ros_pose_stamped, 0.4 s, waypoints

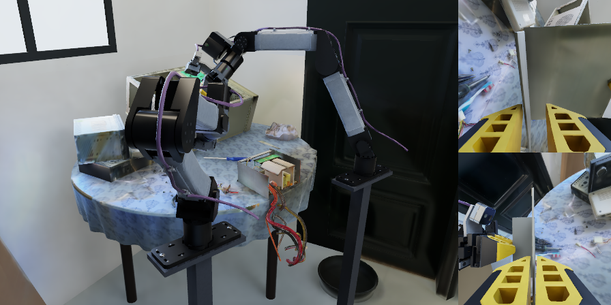R 328 83 251, -8 79 -61, 88 -24 -42, 2. L 246 145 171, 88 -26 -40, 26 -43 86, 20. Camera -597 677 490, 75 -57 -35, -61 -80 0
right_pose: {position: {x: 0.3276, y: 0.0831, z: 0.2514}, orientation: {x: -0.762, y: -0.474, z: -0.196, w: 0.395}}
right_gripper: {position: 0.0022}
left_pose: {position: {x: 0.2462, y: 0.1454, z: 0.1711}, orientation: {x: 0.746, y: 0.377, z: 0.401, w: 0.375}}
left_gripper: {position: 0.0198}

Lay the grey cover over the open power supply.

right_pose: {position: {x: 0.3241, y: 0.0782, z: 0.2573}, orientation: {x: -0.760, y: -0.490, z: -0.225, w: 0.363}}
right_gripper: {position: 0.0000}
left_pose: {position: {x: 0.2329, y: 0.2336, z: 0.2054}, orientation: {x: 0.716, y: 0.432, z: 0.427, w: 0.344}}
left_gripper: {position: 0.0195}
